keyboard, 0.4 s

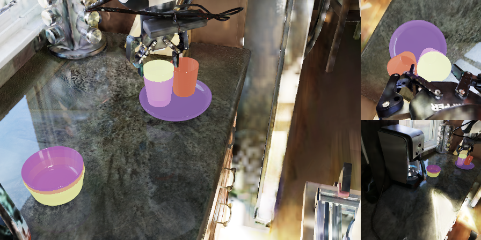R -54 585 939, 0 100 0, -90 0 -44, 88. Camera 883, 0 62 79, 100 0 0

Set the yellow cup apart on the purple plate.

-
